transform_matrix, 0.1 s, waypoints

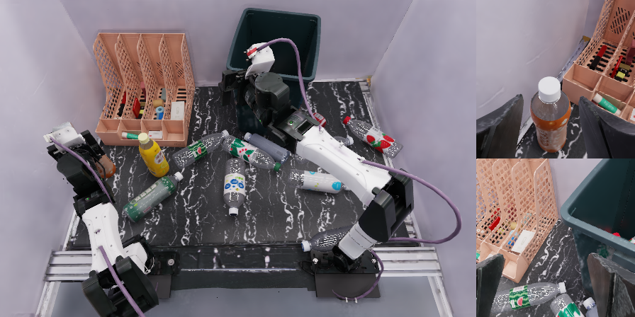R 403 17 385, 90 42 -6, 41 -90 -13, 81. L 288 479 263, 85 52 -1, 52 -85 0, 55. Camera -179 4 954, 51 1 -86, 0 -100 -2
right matrix: 0.107 0.414 0.904 0.403 -0.092 -0.901 0.424 0.017 0.990 -0.128 -0.058 0.385; gripper: 0.081
left matrix: 0.009 0.522 0.853 0.288 0.001 -0.853 0.522 0.479 1.000 -0.004 -0.009 0.263; gripper: 0.055

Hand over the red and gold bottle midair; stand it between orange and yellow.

right matrix: 0.130 0.287 0.949 0.416 -0.145 -0.941 0.305 -0.046 0.981 -0.177 -0.081 0.412; gripper: 0.080
left matrix: 0.009 0.522 0.853 0.289 -0.003 -0.853 0.522 0.478 1.000 -0.007 -0.006 0.262; gripper: 0.056
